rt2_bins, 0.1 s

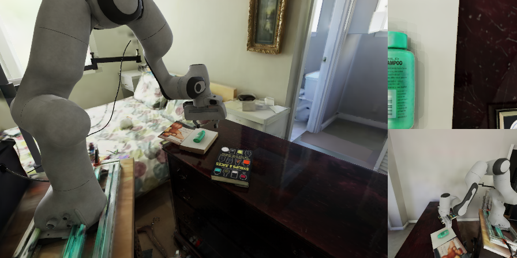R 495 303 119, 10 -10 -99, 82 -56 14, 77. Camera 246 -538 557, 19 87 -46, 97 -24 -5

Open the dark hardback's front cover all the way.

0 131 107 123 122 117 128 0
